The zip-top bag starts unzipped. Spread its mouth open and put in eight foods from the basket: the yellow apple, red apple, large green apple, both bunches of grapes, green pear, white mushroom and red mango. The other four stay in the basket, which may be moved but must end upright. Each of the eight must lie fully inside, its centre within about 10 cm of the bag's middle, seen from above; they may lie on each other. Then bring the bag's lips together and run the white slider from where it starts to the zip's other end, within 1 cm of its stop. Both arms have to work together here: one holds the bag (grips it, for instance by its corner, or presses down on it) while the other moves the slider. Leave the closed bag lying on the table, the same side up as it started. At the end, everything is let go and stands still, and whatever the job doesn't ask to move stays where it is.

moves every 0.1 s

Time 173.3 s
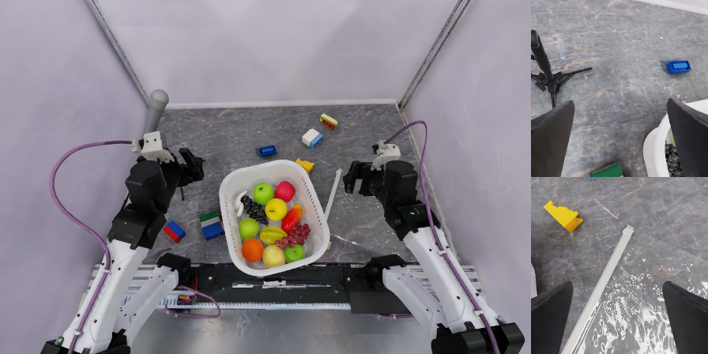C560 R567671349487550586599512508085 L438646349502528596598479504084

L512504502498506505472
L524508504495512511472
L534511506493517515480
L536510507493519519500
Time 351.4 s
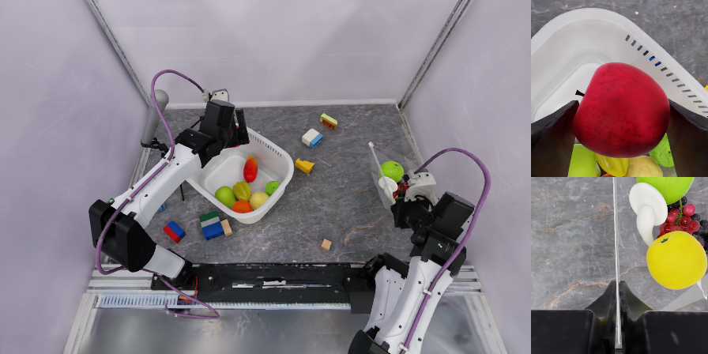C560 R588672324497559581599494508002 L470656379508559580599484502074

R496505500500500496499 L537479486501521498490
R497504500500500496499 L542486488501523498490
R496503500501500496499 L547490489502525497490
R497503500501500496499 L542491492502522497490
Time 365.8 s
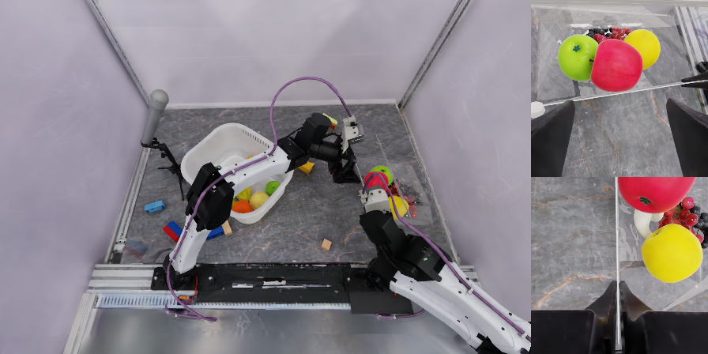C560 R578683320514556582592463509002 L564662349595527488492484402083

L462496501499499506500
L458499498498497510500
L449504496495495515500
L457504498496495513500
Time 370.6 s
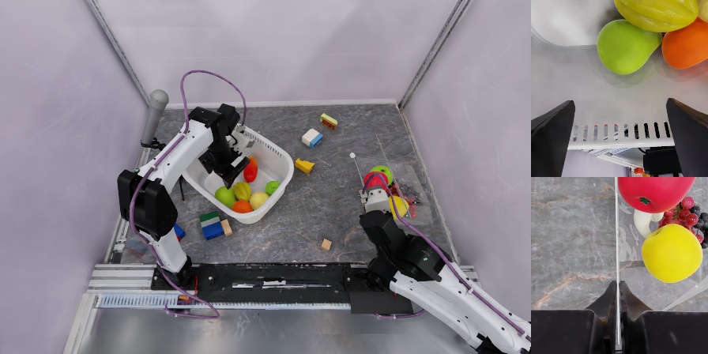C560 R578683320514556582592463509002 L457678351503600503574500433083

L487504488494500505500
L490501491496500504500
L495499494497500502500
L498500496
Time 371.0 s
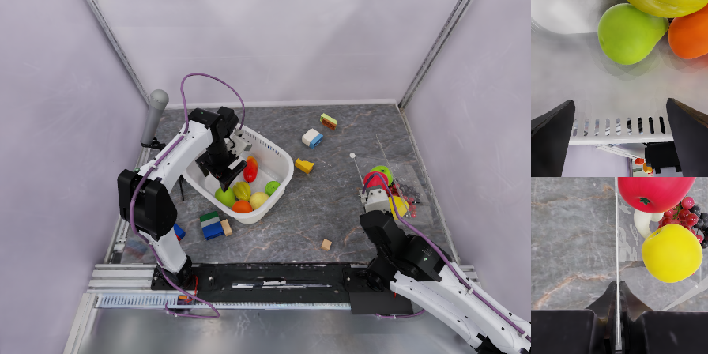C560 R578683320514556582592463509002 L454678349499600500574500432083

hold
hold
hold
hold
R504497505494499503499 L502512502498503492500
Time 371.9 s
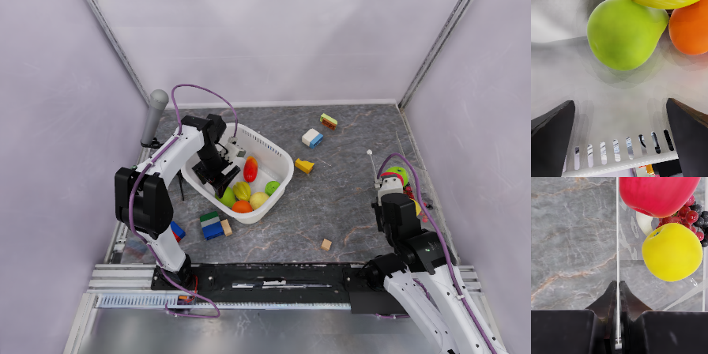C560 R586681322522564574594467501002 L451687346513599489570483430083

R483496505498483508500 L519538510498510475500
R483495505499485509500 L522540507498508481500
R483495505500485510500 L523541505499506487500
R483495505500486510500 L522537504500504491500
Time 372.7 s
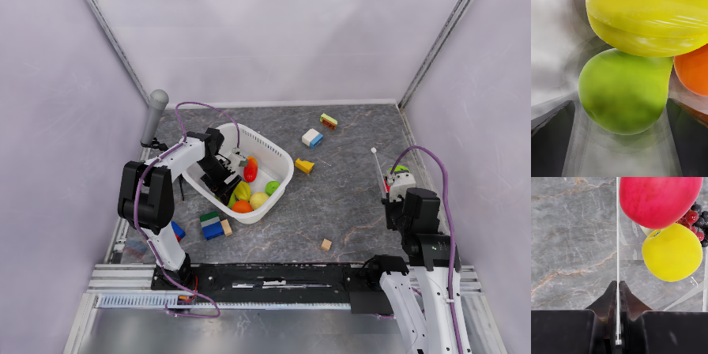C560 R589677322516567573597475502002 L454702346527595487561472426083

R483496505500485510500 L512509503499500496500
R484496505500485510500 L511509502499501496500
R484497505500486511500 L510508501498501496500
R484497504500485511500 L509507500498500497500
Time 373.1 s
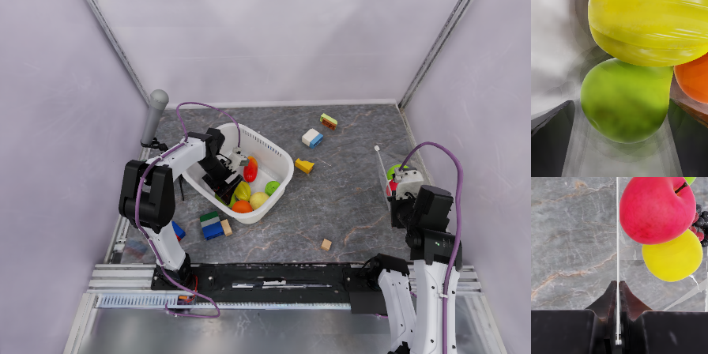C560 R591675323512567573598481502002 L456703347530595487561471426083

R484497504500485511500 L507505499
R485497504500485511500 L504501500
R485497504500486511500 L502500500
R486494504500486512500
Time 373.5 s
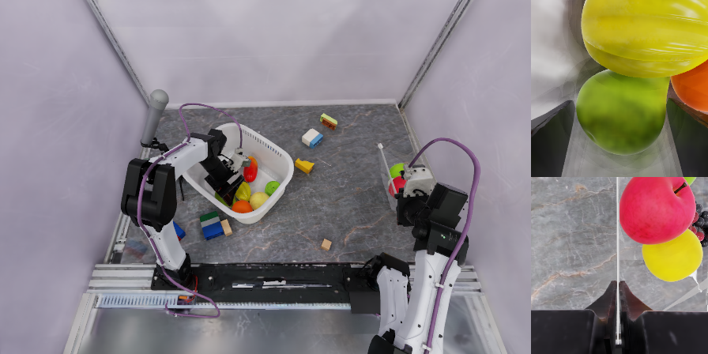C560 R593674324507568573599486503002 L457704347531594486560469426083

R486490503500486512500
R488485503500486512500
R488483503501486512500
R490481503501487512500
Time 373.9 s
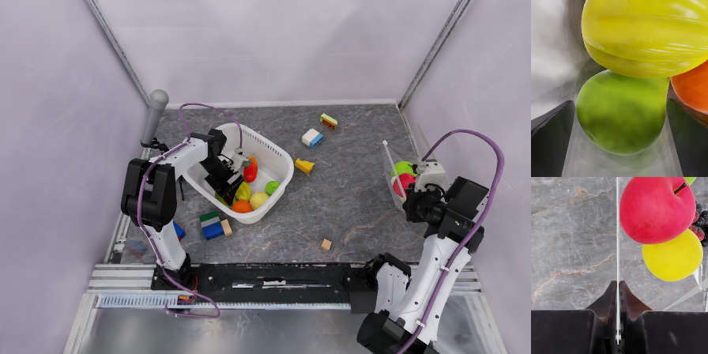C560 R597670324502570571600493504002 L457704347531594486560469426083

R490480503502487512500
R492479503502488511500
R493478503503488511500
R494477504504489510500
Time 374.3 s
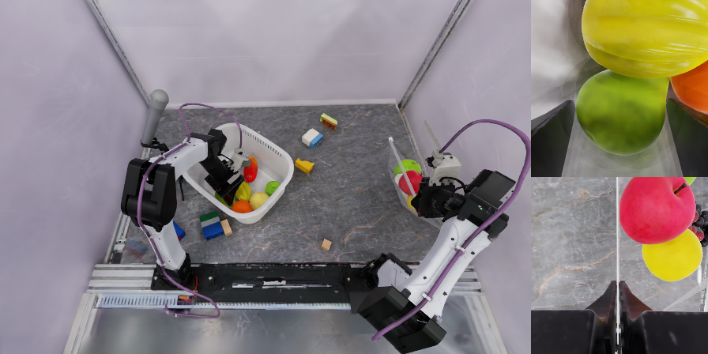C560 R601665325495572569600501506002 L457704347531594486560469426083

R496476504505489510500
R496477505505490509500
R496479505505490508500
R493482505506491507500
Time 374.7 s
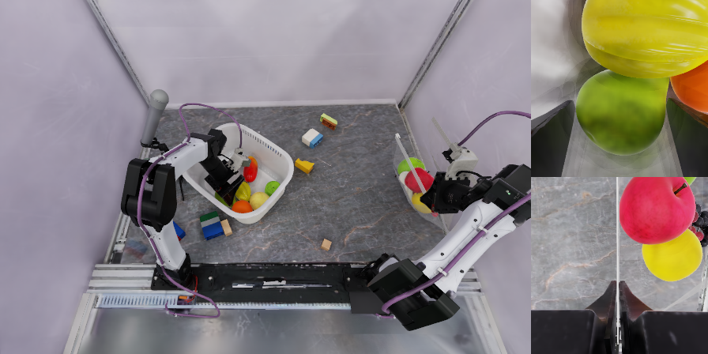C560 R605660325489573567599509507002 L457704347531594486560469426083

R490485504506491505500
R490486505507492505500
R491485505507492504500
R493484506507493505500
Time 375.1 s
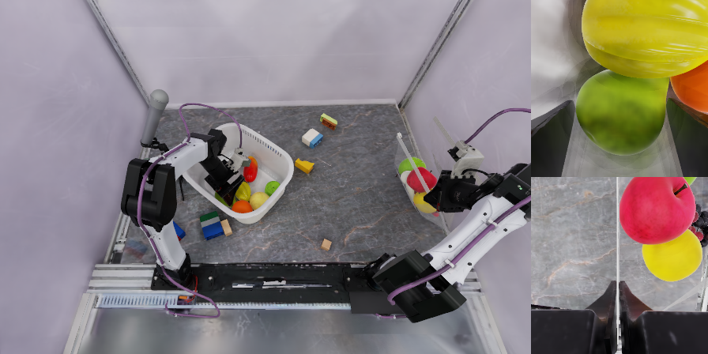C560 R606659325486573567599512508002 L457704347531594486560469426083

R493484507507493505500
R493483507508493504500
R492485507508493504500
R490486507508493503500
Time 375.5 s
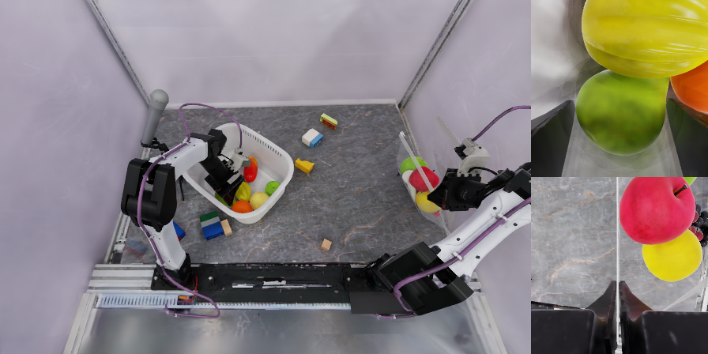C560 R608658325483573566599515509002 L457704347531594486560469426083

R489487507508494502500
R489488507508494502500
R489488507508494501500
R489488507508494501500
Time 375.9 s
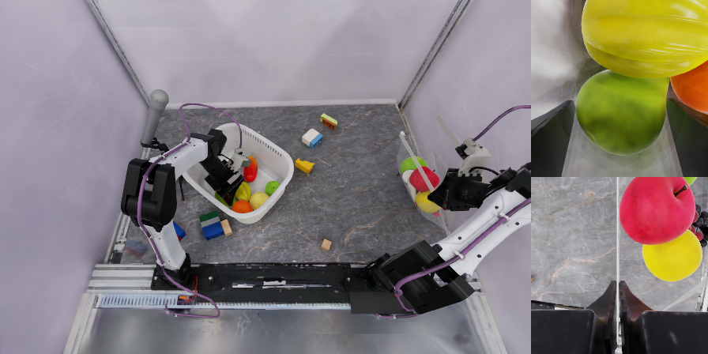C560 R608657325482573566598515509002 L457704347531594486560469426083

R490489507508495501500
R492490507508495501499
R494491507507496500499
R497492506506497499499
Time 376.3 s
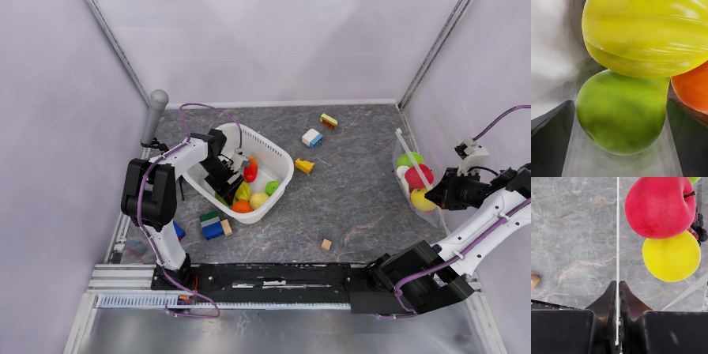C560 R605656326478570568598518513002 L457704347531594486560469426083

R499494504504499498499
R501496503503500498499
R502498502
R503500502
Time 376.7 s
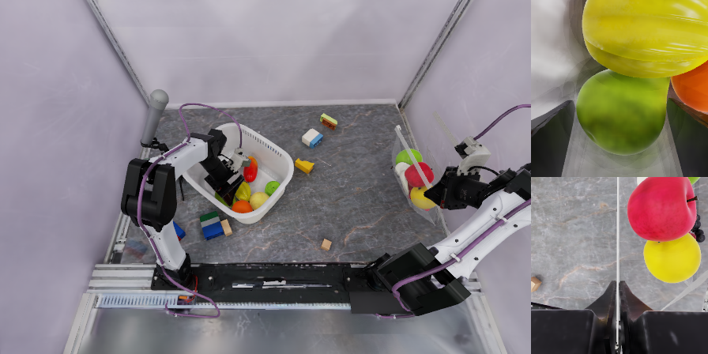C560 R604654326478568570598517515002 L457704347531594486560469426083

R504501502
R504501501
R503501501
R502501500
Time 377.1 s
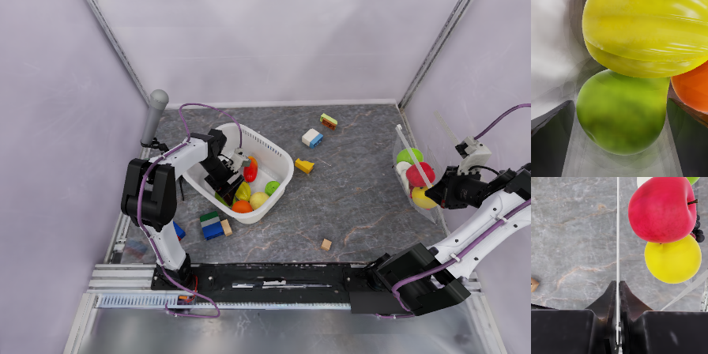C560 R605654327479568571598515515002 L457704347531594486560469426083

R502501500
hold
hold
hold
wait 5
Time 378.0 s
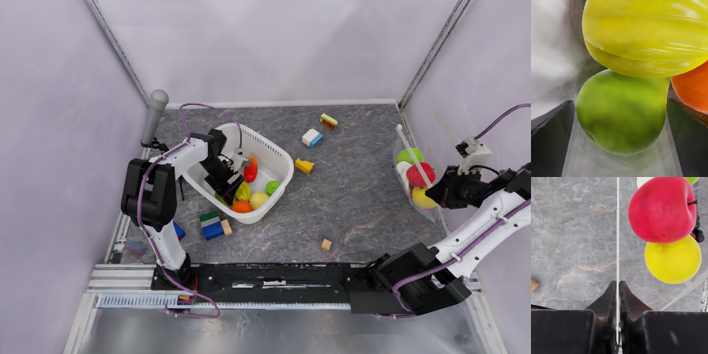C560 R605654327479568571598516514002 L457704347531594486560469426083

hold
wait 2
R493496503499500504499 L500499500500501500460
R486492506498500508499 L500500500500501500460
R479489509498500512499 L502487503500500500460
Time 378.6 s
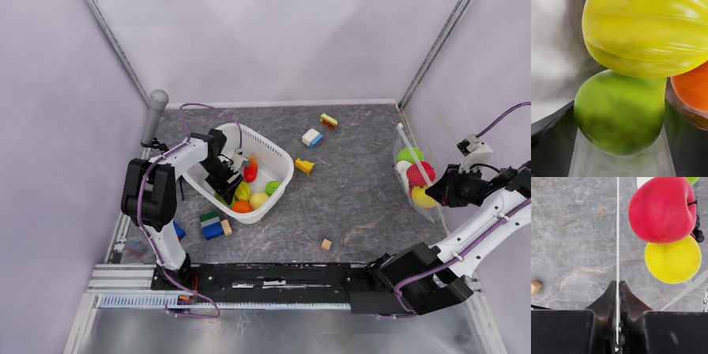C560 R605653328478567570597518514002 L457704347531594486560469426073

R473487510497499515499 L504474507500500500460
R470488509497499517499 L506460510501500500460
R470488508497500519499 L508449515502500500460
R474491506498500516499 L507459510
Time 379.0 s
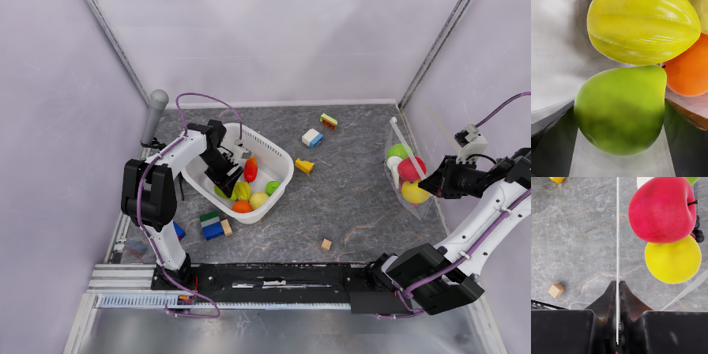C560 R599650332470566569595529513002 L459695351532594488560471425072

R475492505498500515499 L505459504
R477492504498499513499 L504462500497500501490
R478492505499499512499 L504461501497500501490
R479492504499499511499 L505464502
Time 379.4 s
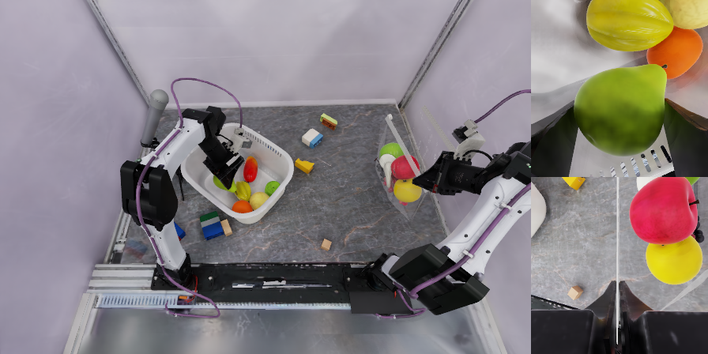C560 R595649333465565568592538512002 L460684354532594489559471425072

R477493505499499513499 L503477499497499501490
R477492506499499513499 L502487496496499501490
R477492507500498513499 L501494496497499501490
R482493505500498511499 L502495499
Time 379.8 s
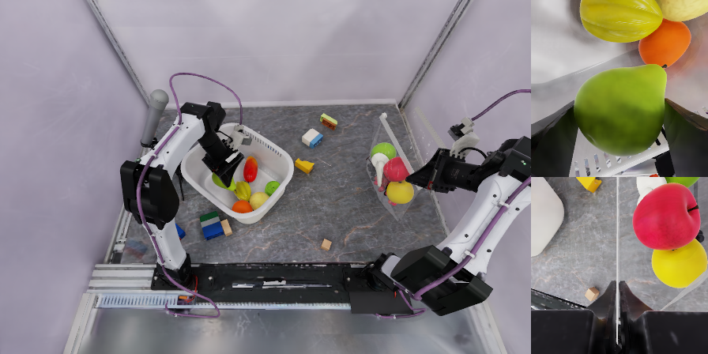C560 R591648335459563566588546511002 L460680352531594486560470426072

R484494505500499509499 L503495502
R485494505501499509499 L503495503
R484494506501498509499 L503496503
R484494506501498509499 L502497502
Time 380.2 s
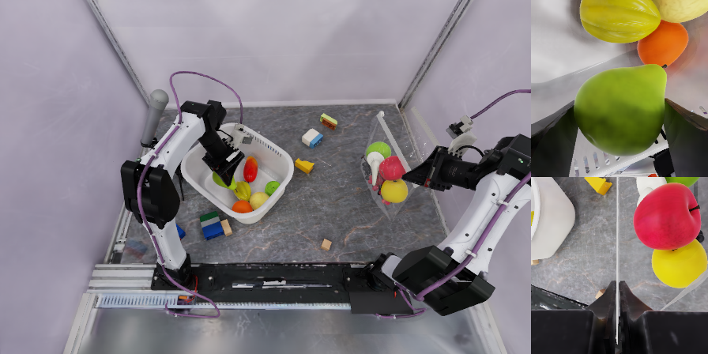C560 R588647336456561566585551510002 L460679353531594487560470426072

R484495506501498509499
R486496505501498508499
R489497503501498506499
R491499502501498505499
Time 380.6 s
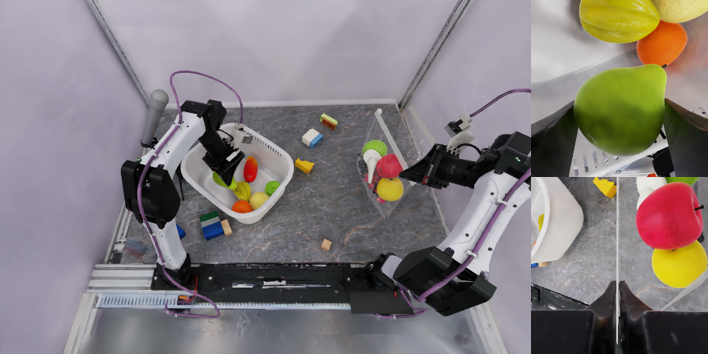C560 R587646337454559566584554510002 L460679353531594486560470426072

R492500501501498504499
R492500501501498504499
R491500501501498504499
R492500500500498504499
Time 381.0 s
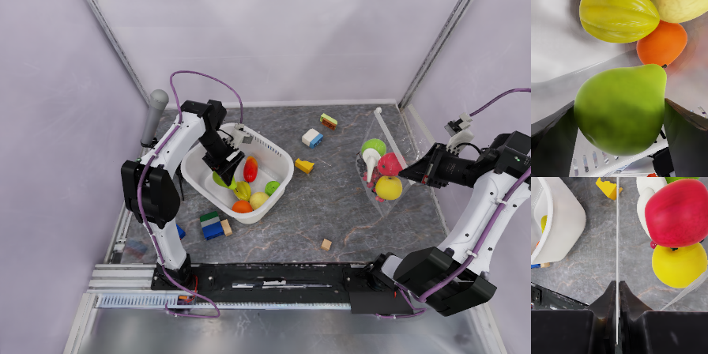C560 R586645337453558567583555511002 L460679353531594486560470426072

R494501499500498503499
R496502499
R498503498
R499502498
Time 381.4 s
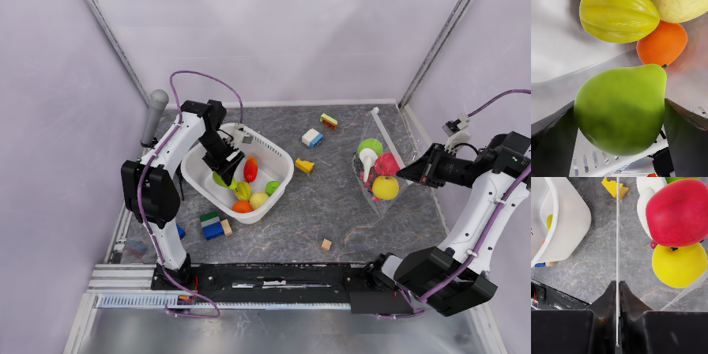C560 R585646337451557566581557512002 L460679353531594486560470426072

hold
hold
hold
R505502496500500495499 L514493500500502495490
R511504493501500491499 L528486499500503491490
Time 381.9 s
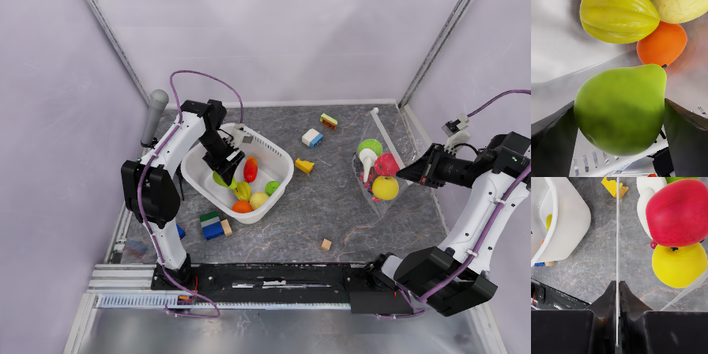C560 R585646337451557566581557512002 L460679353531594487560470426072

R512504492501500491499 L529486498500503491490
R516506489501501488499 L537483495499504488490
R519507487500502486499 L539482492497503486490
R516507488499502487499 L533484494497502487490
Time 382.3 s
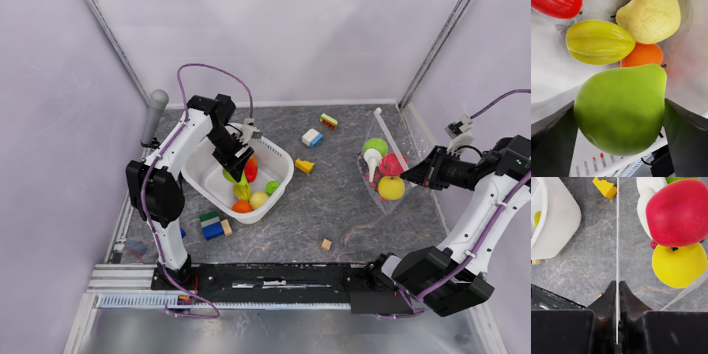C560 R588646336454558568585550515002 L471674354538592488553467422072

R518509487499501485499 L537482493496502486490
R520512486499501484499 L540480493496503485490
R518512487498502486499 L535483494496502487490
R520514486498502485499 L539481493497503486490
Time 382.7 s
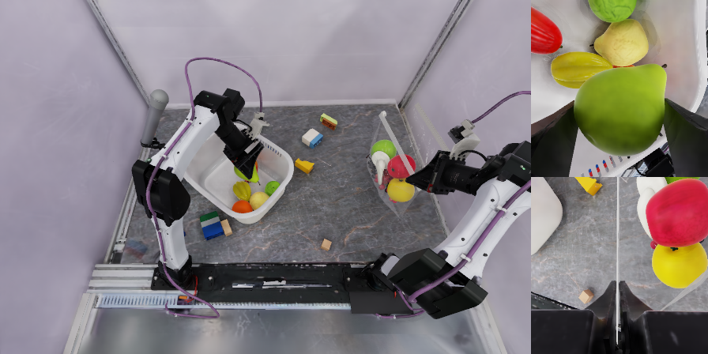C560 R592648334461561569590541516002 L481669354547587486546462420072

R521514486498502484499 L540480492496503485490
R519513488498501486499 L534482493496502487490
R522514487499502485499 L538480493496503485490
R523515487499501483499 L540479492496503485490
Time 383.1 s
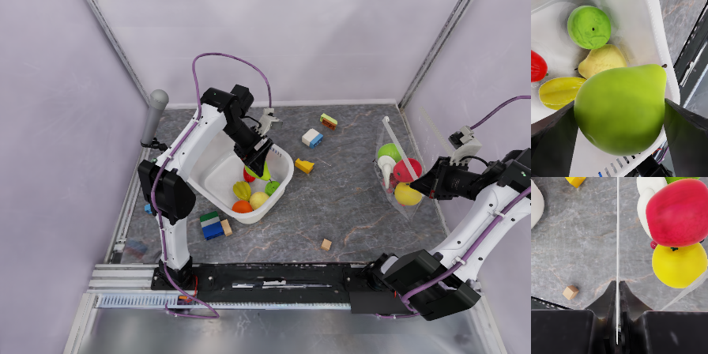C560 R595651331466563570593533516002 L490664353555582484540458419072

R521514489499502485499 L535481494497503486490
R524514489500502483499 L539479494497504485490
R527515490501501481499 L541478494497504484490
R525514491500501483499 L536480497497503486490
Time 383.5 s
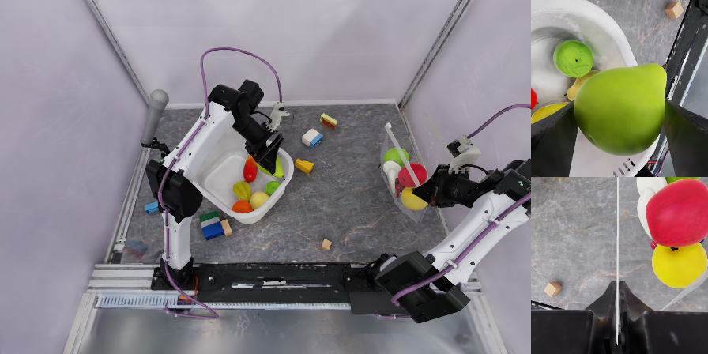C560 R598655328472565571596524516002 L500659352562576482532454417072

R517512494500501484499 L539479495497503485490
R509511496500501484499 L541477495497504484490
R506509497500501486499 L535479496498503485490
R503509497499502487499 L540476497498504484490
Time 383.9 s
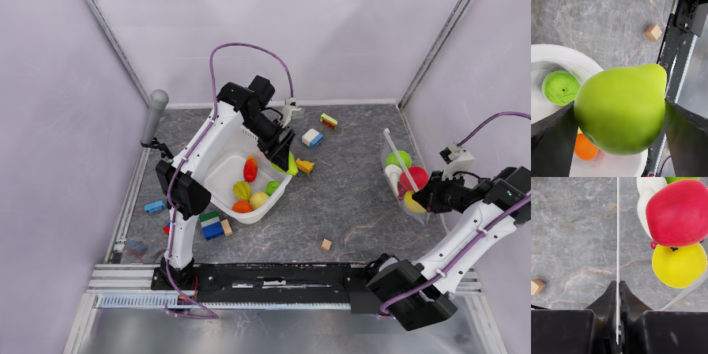C560 R597658326477566571597514518002 L510655351569570479525450417072

R504509499499503487499 L542476497498504483490
R506510500499504489499 L537477499499504485490
R504512499499505489499 L540480496498505484490
R504512500500506488499 L543479496498505483490
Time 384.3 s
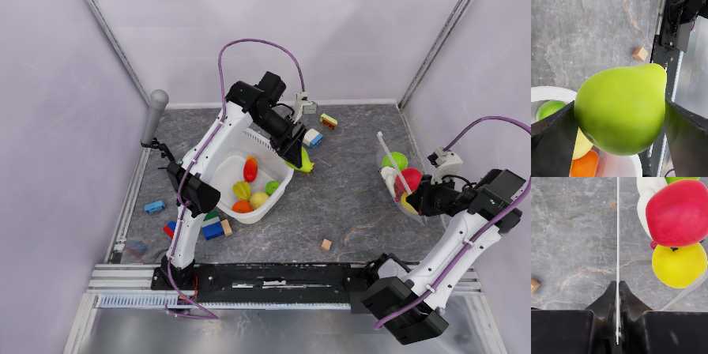C560 R594661325480567571598508520002 L520651351575562477517448416072

R506511500499505489499 L535482497498504485490
R504515500499506489499 L539485497499505484490
R503519500499507490499 L542488497499506482490
R501524500499507489499 L549493499500506480490
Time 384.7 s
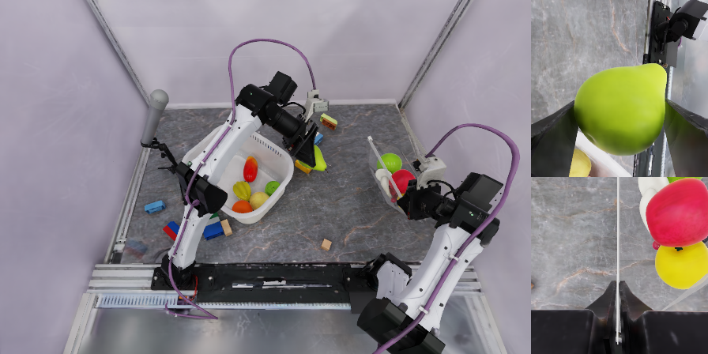C560 R589666325482567572597502523002 L531648350580554474509446416072

R500524498499509490499 L554499498500507479490
R504522499499510492499 L553509499499507480490
R506522501499510495499 L551509500501507478490
R510517502498511497499 L539502502502506480490
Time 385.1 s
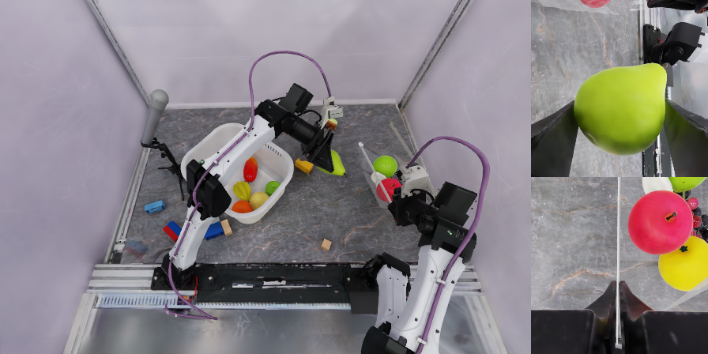C560 R585670324486566574597494524002 L543654349584544470500444417072

R510516502497511497499 L538502502503506480490
R508515500496510496499 L540500501503506479490
R508515499496510496499 L534503500503506482490
R508514498496510496499 L537513497501507484490
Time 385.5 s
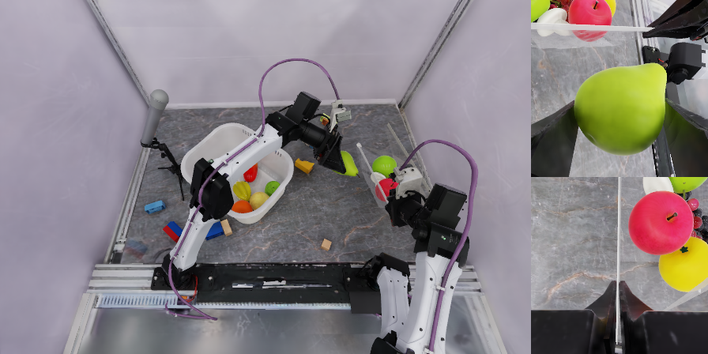C560 R584672324489565575597490524002 L554657350589532468489446417072

R508513498497510496499 L537516498501507484490
R508512498497511496499 L532513498501506485490
R508512498497511496499 L520508498501505489490
R507511498497511495499 L510500498501504492490
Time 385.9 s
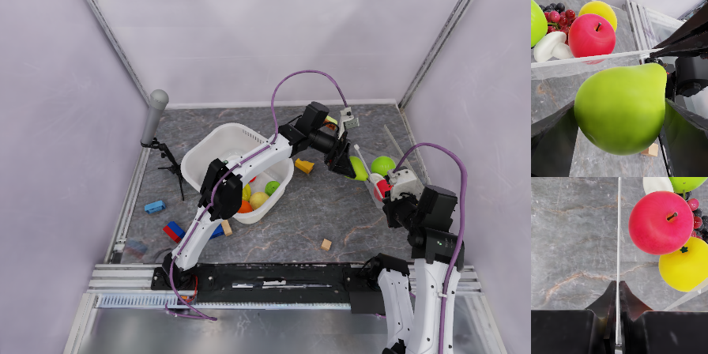C560 R583674324491565575596486523002 L563663349590524465482447417072

R507511498497511495499 L503493499502503493490
R507512498497511494499 L501493499502503494490
R507512497498511494499 L500495498501503495490
R508512497498511494499 L499496498501503496490
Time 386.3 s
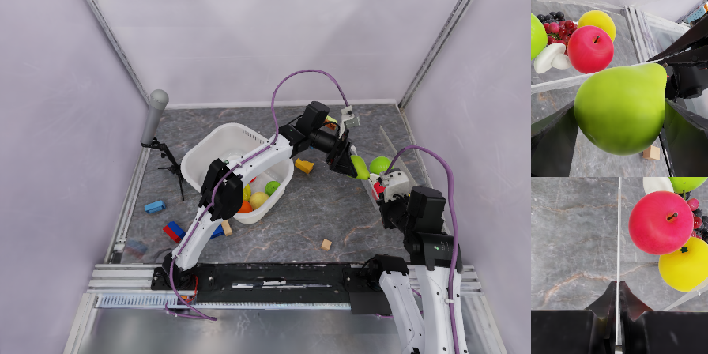C560 R581676324494565576595481523002 L564662349591522464479448417072

R508512497498511494499 L499498498501502497490
R508512498498511494499 L499498499
R508512498498511494499 L499498500
R508512497498511494499 L499495500
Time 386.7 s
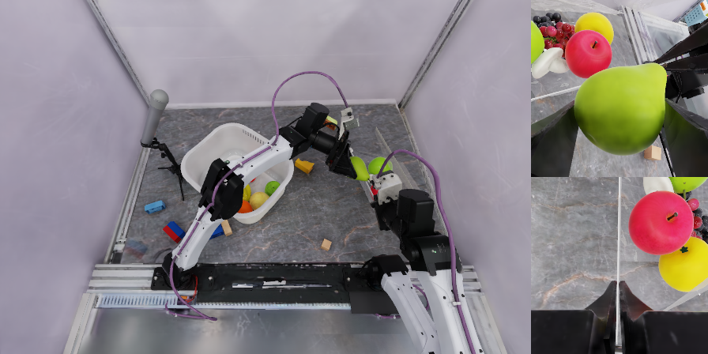C560 R579677324497565576594477523002 L564662349590520462477449417072

R509512497499511494499 L499495500
R509512497499511493499 L499496500
R508513497499511493499 L499496500
R508513498499511493499 L499496500
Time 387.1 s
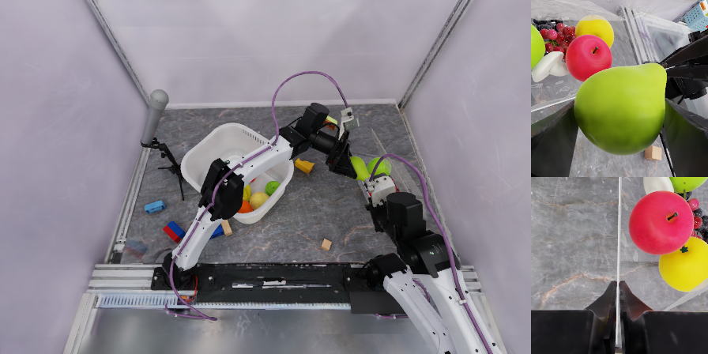C560 R577679323500564576593472524002 L564663349590520462477449417072

R509513498499512493499 L499496500
R509512498500512493499 L499496500
R508513498500512492499 L499496500
R508513498500511492499 L499496499
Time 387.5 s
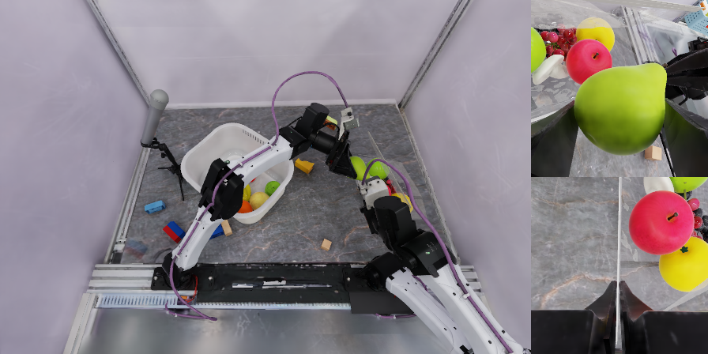C560 R575681323503563577592467523002 L564663349590520462477449417072

R510511499499511493499 L499496499
R512509499499511495499 L499496500
R514507499499511496499 L499497500
R513507499499510496499
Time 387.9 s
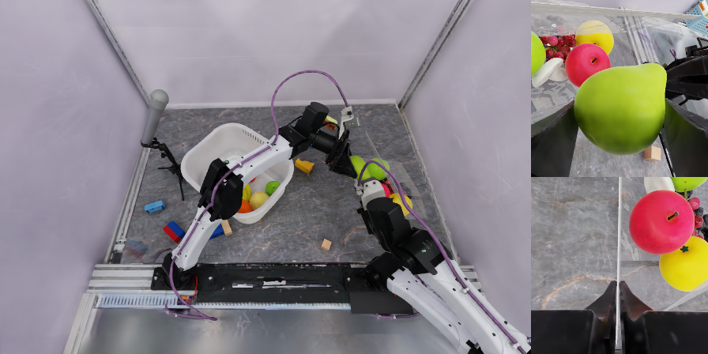C560 R575682323505563577591466522002 L564661349591520462477449417072

R513507499499510496499
R513507499499510496499
R513507498499509496499
R513506497499508496499
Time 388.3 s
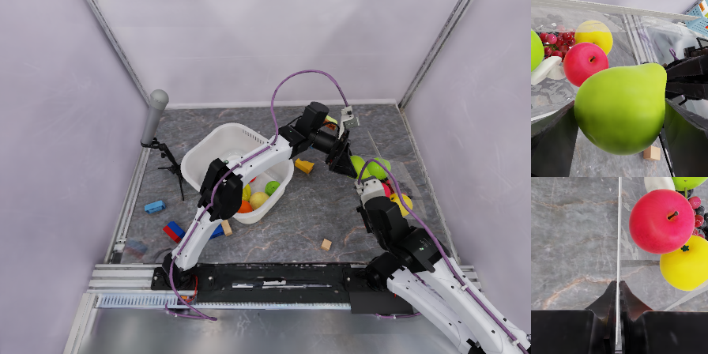C560 R575682324507563577592466519002 L564661349591520462477449417072

R512506496499506496499
R511505495498505496499
R508504496498503497499
R505502496498501497499
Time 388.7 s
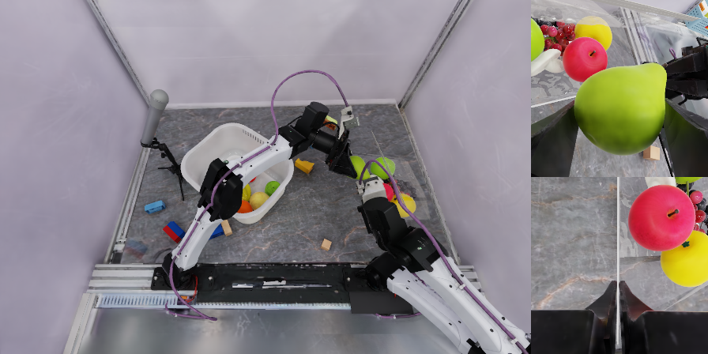C560 R577683323512563577592464514002 L564661348591520462477449417072

R503501497
R502500499
hold
R499497501
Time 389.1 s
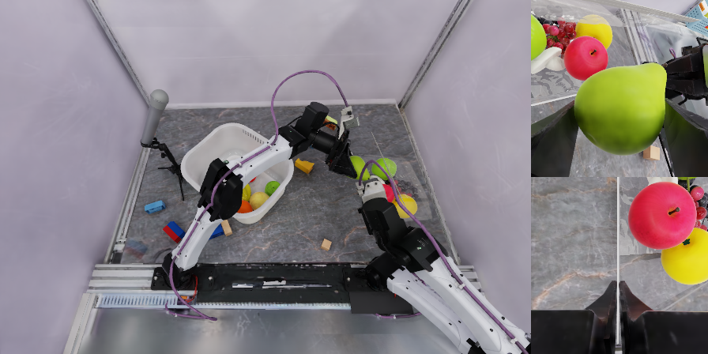C560 R578684322514564575592463514002 L564661348590520462477449417072

R499497502
R499497502
R499497501
R499497502
R499497501
R499497501
R499497502
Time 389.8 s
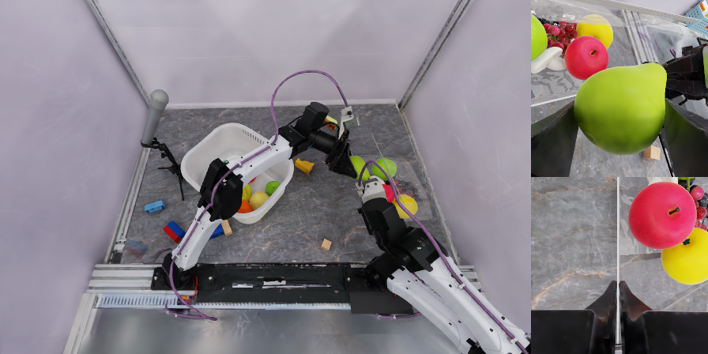C560 R578684322514565575591462515002 L564661349591520463477449417072

R499497502
R499497502
R499497502 L508504502506496499490
R499497502 L516507504512491498490
R499497502 L523509507518487496490
R499497502 L530505506523486494490
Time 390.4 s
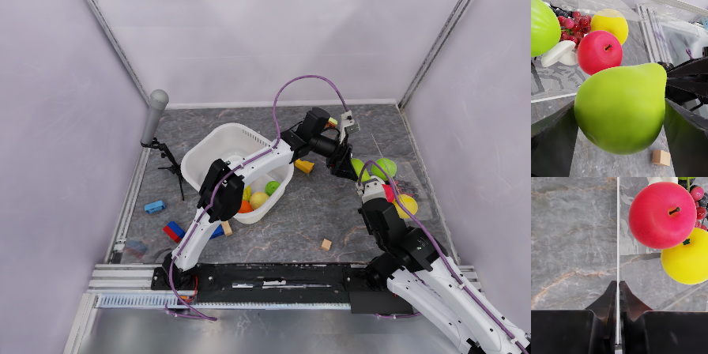C560 R578684322514565575591462515002 L566667349592525471485453413072

R499497502 L535499506522489493490
R498497502 L538496508519492493490
R498497502 L537498510514495493490
R499497502 L535502512510496494490
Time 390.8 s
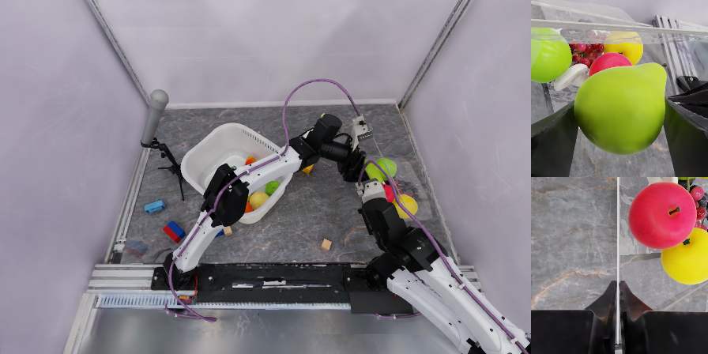C560 R578684322514565575591462515002 L575665348595524481490466406072

R499497502 L531514510506498496490
R499497502 L522521507504498499490
R498497502 L519520504
R499497502 L517516502503500499490
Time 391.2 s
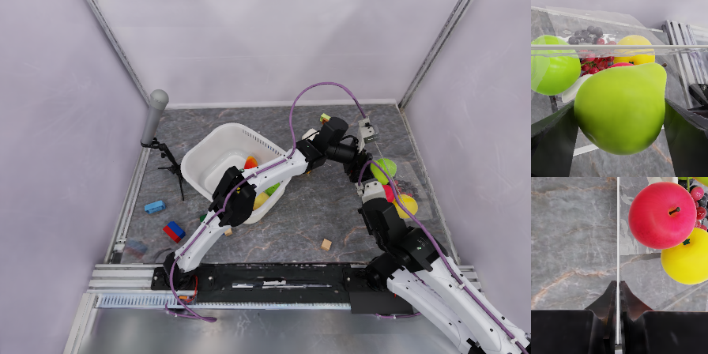C560 R578684322514565575591462515002 L580669349595525483491468406072

R499497502 L517512502503500498490
R499497502 L516513501503501498490
R498497502 L515517500
R498497502 L515517500
